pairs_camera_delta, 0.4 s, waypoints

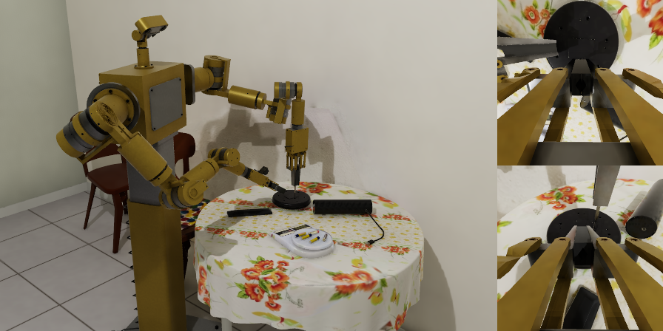R 130 98 2052, 66 34 67, 61 27 -74, 0. L 189 65 2052, 0 94 35, 83 -19 53, 0. Camera 875, 0 -94 -34

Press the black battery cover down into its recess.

R: position x=+14 y=+9 z=+10 rotation rx=-0.1 ry=-0.1 rz=+0.3 | L: grip=-1
